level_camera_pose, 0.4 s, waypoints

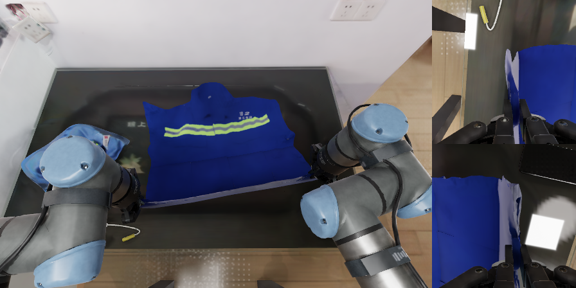R 292 656 202, 0 100 0, 21 0 -98, 9. L -203 609 114, 0 100 0, -14 0 99, 9. Camera 920, 0 91 42, 100 0 0
R573664301500600500521500402009 L449652279500600500486500599009

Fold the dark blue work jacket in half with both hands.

R572661306500600500521500402000 L449649285499600500484500599000
